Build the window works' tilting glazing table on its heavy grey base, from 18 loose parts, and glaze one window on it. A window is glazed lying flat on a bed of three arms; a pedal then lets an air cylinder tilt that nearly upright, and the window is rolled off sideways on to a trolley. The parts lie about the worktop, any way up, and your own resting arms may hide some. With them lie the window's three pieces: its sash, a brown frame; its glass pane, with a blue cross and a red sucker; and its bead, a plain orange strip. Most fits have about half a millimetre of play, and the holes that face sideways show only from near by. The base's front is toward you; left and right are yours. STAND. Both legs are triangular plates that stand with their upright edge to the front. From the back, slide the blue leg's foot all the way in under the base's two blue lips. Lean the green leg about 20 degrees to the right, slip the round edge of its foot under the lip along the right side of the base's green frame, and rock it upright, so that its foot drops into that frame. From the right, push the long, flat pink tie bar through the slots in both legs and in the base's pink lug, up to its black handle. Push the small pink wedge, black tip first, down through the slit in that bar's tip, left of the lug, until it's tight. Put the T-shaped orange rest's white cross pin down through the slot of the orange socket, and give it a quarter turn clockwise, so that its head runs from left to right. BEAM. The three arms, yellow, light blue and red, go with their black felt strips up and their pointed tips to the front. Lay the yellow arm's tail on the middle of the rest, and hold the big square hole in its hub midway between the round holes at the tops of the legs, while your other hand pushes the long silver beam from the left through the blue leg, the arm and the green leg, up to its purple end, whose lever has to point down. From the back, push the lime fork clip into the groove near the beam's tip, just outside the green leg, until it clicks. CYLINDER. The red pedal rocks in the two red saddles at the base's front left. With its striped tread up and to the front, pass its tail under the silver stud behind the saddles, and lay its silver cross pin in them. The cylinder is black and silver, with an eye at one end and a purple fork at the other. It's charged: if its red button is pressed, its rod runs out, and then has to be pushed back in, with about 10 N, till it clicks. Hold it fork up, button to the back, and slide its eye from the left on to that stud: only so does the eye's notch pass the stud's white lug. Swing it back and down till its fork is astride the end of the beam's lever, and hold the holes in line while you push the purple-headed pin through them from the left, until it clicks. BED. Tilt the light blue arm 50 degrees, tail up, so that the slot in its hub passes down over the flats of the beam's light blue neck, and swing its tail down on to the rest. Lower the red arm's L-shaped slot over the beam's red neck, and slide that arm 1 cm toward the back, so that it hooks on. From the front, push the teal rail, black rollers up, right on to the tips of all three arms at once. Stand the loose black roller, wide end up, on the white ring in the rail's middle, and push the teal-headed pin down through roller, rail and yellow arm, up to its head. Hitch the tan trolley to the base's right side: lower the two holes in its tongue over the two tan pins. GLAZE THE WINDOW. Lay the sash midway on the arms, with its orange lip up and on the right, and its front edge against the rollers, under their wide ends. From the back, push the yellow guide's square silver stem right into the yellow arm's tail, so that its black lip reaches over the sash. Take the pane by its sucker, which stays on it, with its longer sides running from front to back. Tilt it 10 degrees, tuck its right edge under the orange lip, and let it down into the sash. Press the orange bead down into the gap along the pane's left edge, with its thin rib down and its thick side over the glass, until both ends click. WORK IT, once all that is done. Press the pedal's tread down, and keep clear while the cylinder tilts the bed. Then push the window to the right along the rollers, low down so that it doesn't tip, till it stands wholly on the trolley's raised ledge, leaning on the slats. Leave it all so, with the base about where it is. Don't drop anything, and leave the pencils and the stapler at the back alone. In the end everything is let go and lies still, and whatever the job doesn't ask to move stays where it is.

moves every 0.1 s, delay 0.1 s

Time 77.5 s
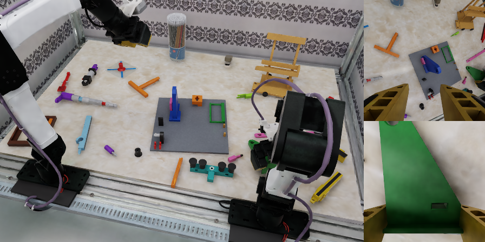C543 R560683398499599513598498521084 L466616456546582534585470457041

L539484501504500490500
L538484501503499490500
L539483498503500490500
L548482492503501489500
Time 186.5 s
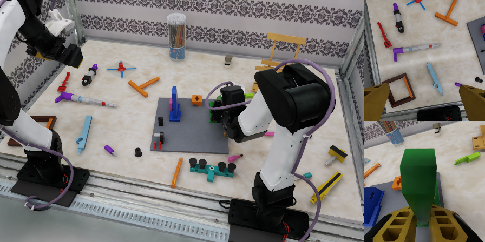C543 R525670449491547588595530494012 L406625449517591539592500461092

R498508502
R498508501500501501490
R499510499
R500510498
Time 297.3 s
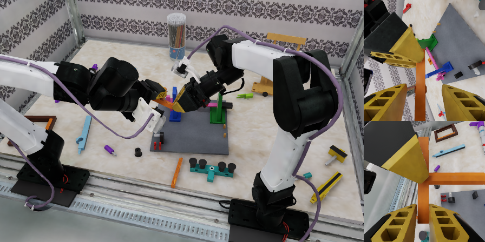C543 R486638413418554484505535594014 L479635415566554553455584470045

L504499501
L502499501
hold
hold
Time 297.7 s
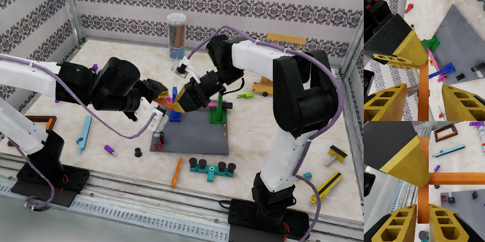C543 R486638413418554484505535594014 L480634416567552553457585470045

hold
hold
L499501500501499501460
L499501500501499501460
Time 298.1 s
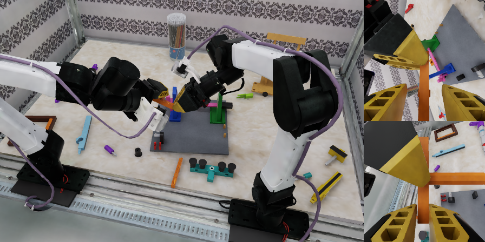C543 R486638413418554484505535594014 L480634416567552553457585470035

L499500500501499501477
L499500500501499501486
L499500500501499501486
L499500501500499501486
L499500502
L499500502
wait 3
R500499500500500500514
R500499500500500500512
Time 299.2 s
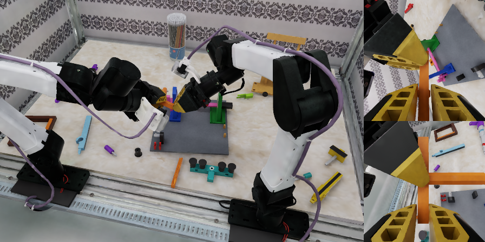C543 R486638413418555484505535594015 L480635416567553553457585470016

R500499500500500500510
L501494499
L502492498500501496490
L502492498500501496490
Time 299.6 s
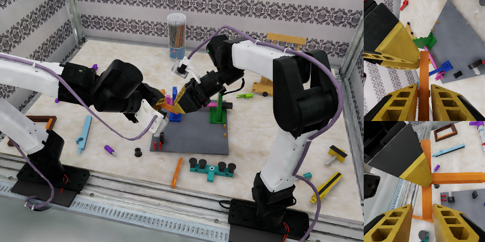C543 R487638413418555484505535594025 L479637416564555554454583470016

R505496501 L502492499500501496490
R511493502 L502492500500500496490
R516489500499499500500 L502492499500500496490
R518486496499497500500 L502493499500501496490
R517485496499497500500 L502494500500500497490
R516487498498497500500 L502496500
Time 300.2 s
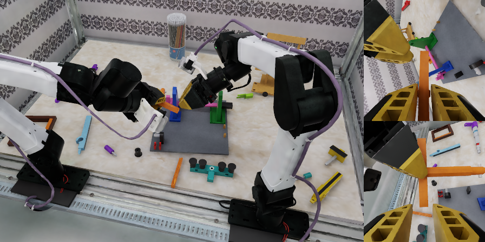C543 R491635414418555486507534594025 L479636416565554554455584470016

R515490500498499500500 L502499499
R514494502497500499500
R518501503496504495500 L504496502497498499490
R522503506496508492500 L506492504495495498490
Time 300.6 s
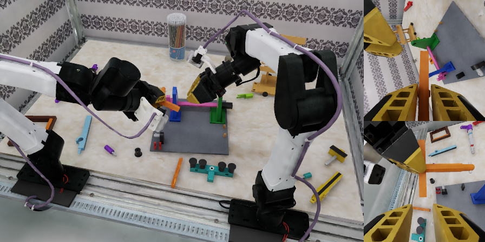C543 R497631416418556489509532594025 L479634416566552554457585470016

R530505509495513488500 L509488508491490496490
R536504510495518485500 L509493511487486498490
R541501509495521484500 L507499515484482500490
R544500507495522484500 L505501518482479500490
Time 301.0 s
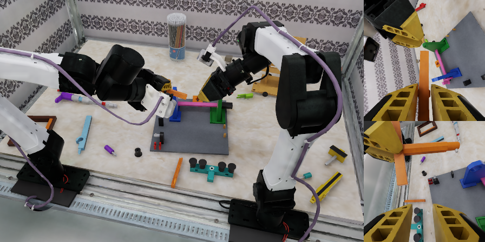C543 R506633419423563499525532591025 L484625418567550555469586460016

R544500505494523484500 L504503518482478499490
R544501504494523485500 L503504519483478499490
R543500503494523485500 L503506520484478499490
R543499502495523486500 L504508521484478499490
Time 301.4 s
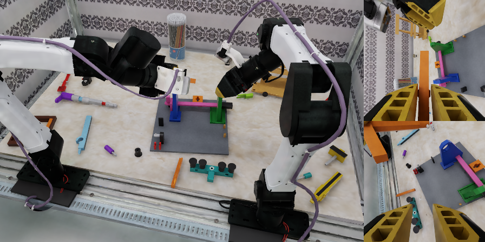C543 R520632422435574516553529580025 L490618423560554559489579439016

R543498500495523487500 L504510521485478498490
R543497498495523487500 L503511521485478498490
R543496496495524487500 L503514521485477498490
R543496495495524487500 L503514521486477498490
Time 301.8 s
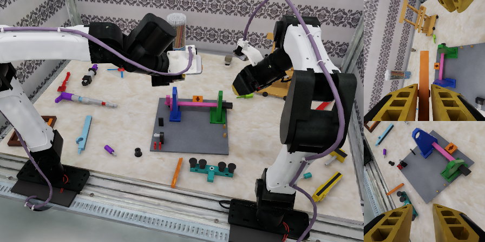C543 R533632423449581528573524564025 L495615429554556562510569428016

R543496493496524488500 L503517522486477498490
R544495492496524488500 L502519522487477498490
R543494490496525488500 L501522523487477498490
R542494489496525489500 L501523523487477497490
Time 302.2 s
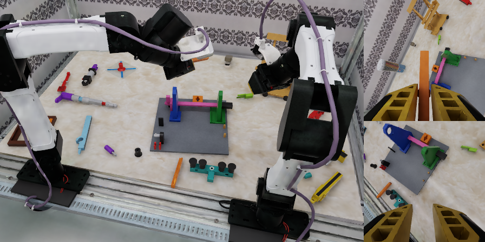C543 R546630421466586537588517544025 L499614435547559565533557425016

R541493487497525489500 L500525524488477497490
R541492487497524489500 L500526524488476497490
R537492486498522490500 L500529524489476497490
R533492487498520491500 L500530524489476497490
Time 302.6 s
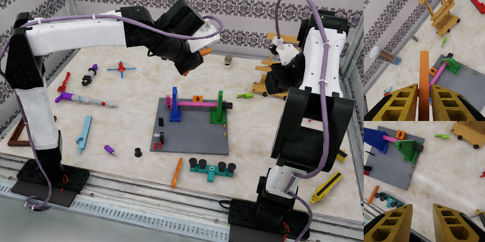C543 R557628417482589542597509521025 L503616442541561568554543428016

R528493488498517492500 L499533524489476497490
R525493489498515493500 L498534525489476496490
R521494491498513494500 L497536525490476496490
R519494492499512494500 L496538525490476496490
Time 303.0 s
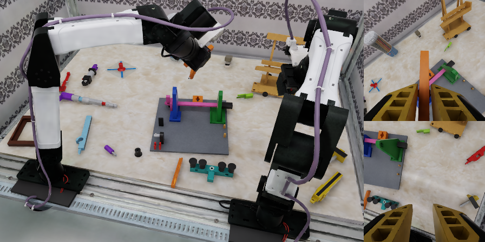C543 R563627414492590543600506508025 L506619448535563569571531437016

R516494493499510494500 L496540525491476497490
R515494493499508495500 L495541526491476497490
R514495494499507495500 L494543526492475497490
R513495495499507495500 L492544525492475497490
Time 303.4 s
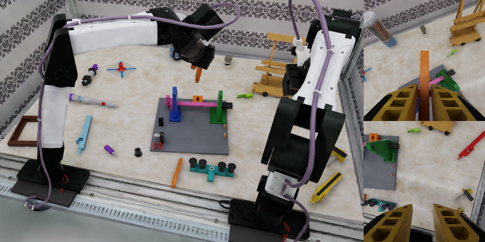C543 R566627412498590543600503499025 L509626456527566571588514454016

R510495496499505496500 L491546524493476497490
R508496497499504496500 L490547524493477498490
R508496498499503497500 L489546523494479499490
R507496499499503497500 L490543521495481500490
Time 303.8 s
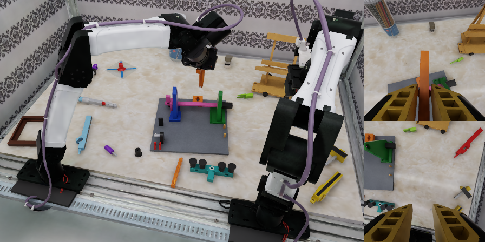C543 R567626411500590543600502497025 L510635463519568571596502473016

R507496499499503497500 L489540517495484501490
R506496499499502497500 L489537515496486502490
R505497500499502497500 L489530511497490504490
R504500500 L489529510498491505490
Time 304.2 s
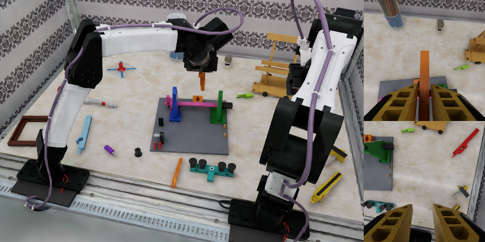C543 R568625411502590543600500495025 L509641467514569571599495486016

R502501500 L490528509498492506490
L490526508498494507490
L489528507498495508490
L488529506498496508490
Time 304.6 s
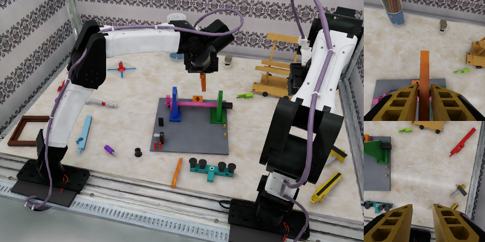C543 R569625411504591542600499494025 L510642468513569571599492490016

L488530505498497509490
L489533505498497509490
L488537504498497510490
L487538504498498511490
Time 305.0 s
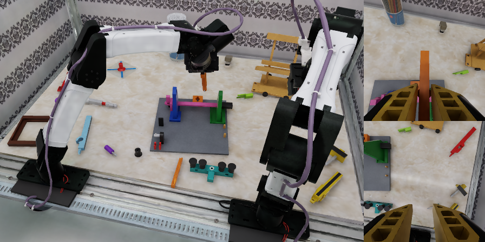C543 R569625411504591542600499494025 L510642469514568572599490491016

L486538503498498512490
L486536503498498512490
L486533503498498511490
L485533503498498512490
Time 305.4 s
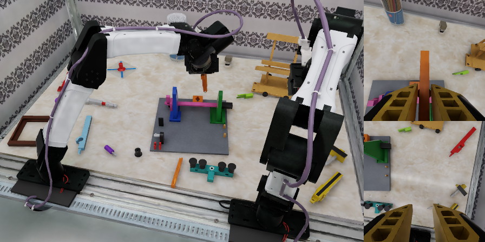C543 R569625411504591542600499494025 L510643469514568572599489491016

L485533503497498512490
L487528502497498511490
L489519501498499508490
L491508498499500506490
